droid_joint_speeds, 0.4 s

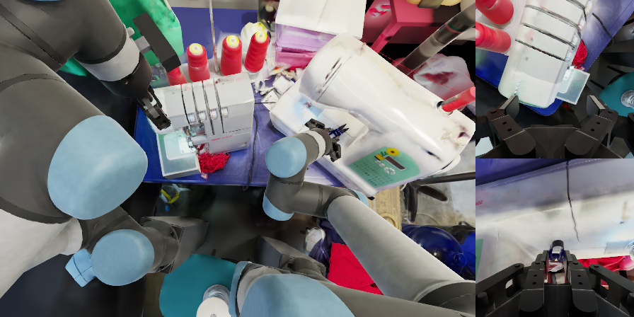R joints -177 -81 146 -195 -124 -145, 436 -211 491, 55 -53 -65, 70 72 0, 19. L joints -205 -119 115 -88 -91 17, 320 224 680, 2 -2 -100, -67 -74 0, 85. Camera 148 6 1112, 24 5 -97, 24 -97 1

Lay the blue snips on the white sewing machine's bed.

[-0.01, 0.04, 0.00, -0.04, 0.01, -0.01, 0.99, 0.00, 0.00, 0.00, 0.00, 0.00, 0.00, 0.00]
